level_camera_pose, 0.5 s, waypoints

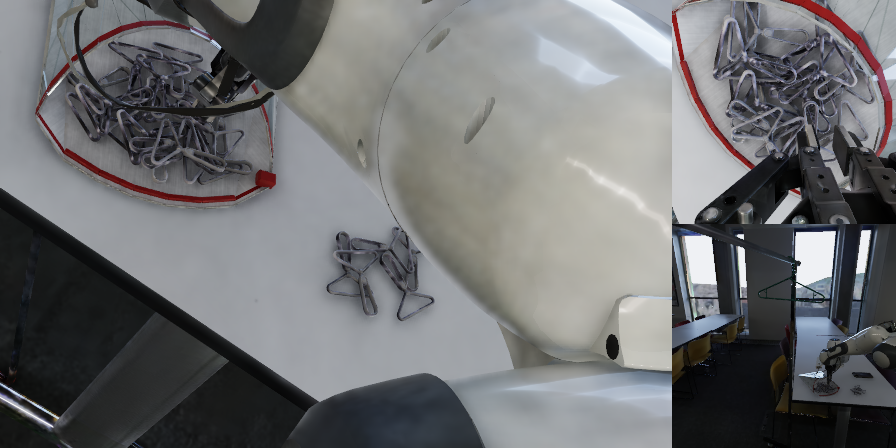R 234 649 512, 1 100 8, 55 -7 83, 19. Camera 696, 41 76 50, 88 -47 0
R558662378501600508555493583019

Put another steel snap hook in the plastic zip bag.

R567652366500600507568495573020
